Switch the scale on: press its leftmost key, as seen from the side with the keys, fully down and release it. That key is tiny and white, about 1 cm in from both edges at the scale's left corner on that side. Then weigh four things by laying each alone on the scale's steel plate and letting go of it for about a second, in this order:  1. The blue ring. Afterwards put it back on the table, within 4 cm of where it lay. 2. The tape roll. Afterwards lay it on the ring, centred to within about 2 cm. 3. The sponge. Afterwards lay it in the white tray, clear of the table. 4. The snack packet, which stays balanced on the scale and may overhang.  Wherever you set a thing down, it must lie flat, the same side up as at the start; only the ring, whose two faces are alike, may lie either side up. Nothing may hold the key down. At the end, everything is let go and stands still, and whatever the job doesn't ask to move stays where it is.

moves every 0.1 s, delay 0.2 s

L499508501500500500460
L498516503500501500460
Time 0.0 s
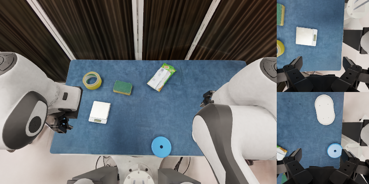C567 R557639280502600498496499400085e551554163 L434640285500600496495496400085e427553169

L496536507501502500460
L494554510501503500460
L491574511500505500460
L488586512500506500460
L486592514500506501460
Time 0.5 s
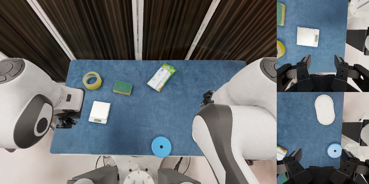C567 R557639280502600498496499400085e551554163 L434650287501600499494499400041e427551176

L486594514499506501469
L486594515499506501479
L486593516499507501489
L486583515499506501500
L487574513499506501500
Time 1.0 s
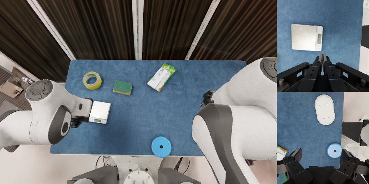C567 R557639280502600498496499400085e551554163 L431682292501600501488501401001e428546200

L490551510499504501500
L493530509499503500499
L496514507
L497505506
L497502504
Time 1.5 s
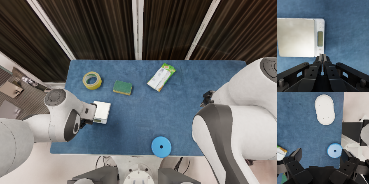C567 R557639280502600498496499400085e551554163 L428700294500600499484499401001e429547224

L497502503
L497503501
L498503500
L499503500
hold
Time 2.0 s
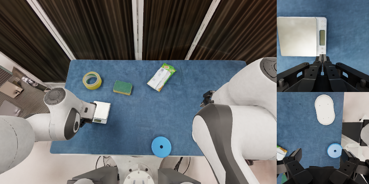C567 R557639280502600498496499400085e551554163 L428700296500600500483500401001e429548226

hold
hold
hold
hold
L500504500
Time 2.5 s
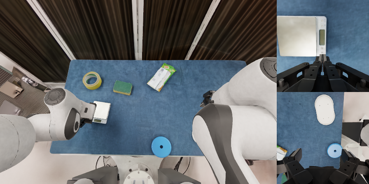C567 R557639280502600498496499400085e551554163 L427700296500600500483500401001e429548227

L500508500
L500513500
L499516500
L500516500
L500514501
L501512501
L501510501
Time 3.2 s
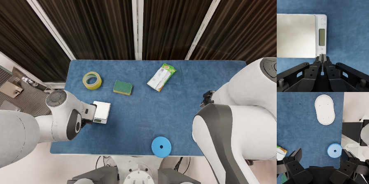C567 R557639280502600498496499400085e551554163 L427705295500600500484500401001e429549232

L502510501
L502509501
L503509501
L503509501
L503508501
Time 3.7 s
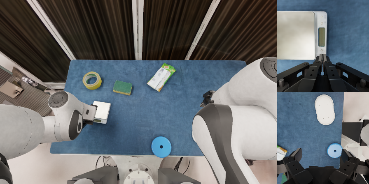C567 R557639280502600498496499400085e551554163 L426708296500600500484500401001e429551236

L503508501
L503508500
L503508500
L503508500
L503508500
L503508500
L503508500
L503508500
L503508500
L503508500
L503508500
L503508500
L503500500
L503491500
L504477500
L506463499
L527457492497502497540
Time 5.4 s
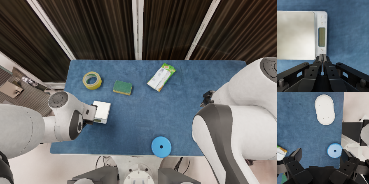C567 R557639280502600498496499400085e551554163 L427708296500600500484500401001e429550234

L548455484495504493540
L572468476493506489540
L588481470492507486540
L594492465491508485536
L594499464491509485527
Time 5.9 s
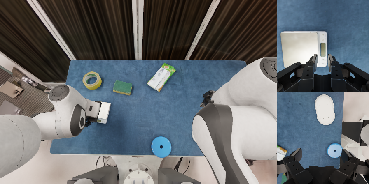C567 R557639280502600498496499400085e551554163 L439698295508600496480498402029e431547224

L593501465490509485517
L593503469490509485508
L593505471489509485500
L594506473489509485500
L594507473489509485500
